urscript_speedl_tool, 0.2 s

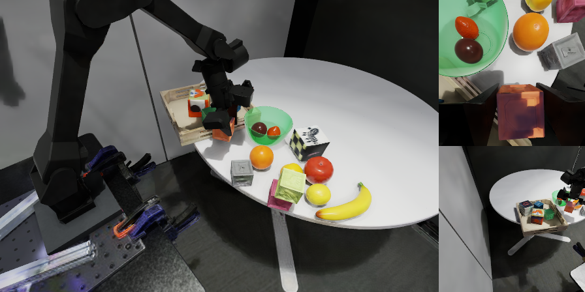R 38 405 492, 31 94 -11, -33 0 -94, 49. Camera 501, 0 70 71, 100 0 0

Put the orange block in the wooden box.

speedl(in_tool([0.005, 0.000, -0.015, 0.00, 0.00, 0.00]), a=5)
rq_move(123)
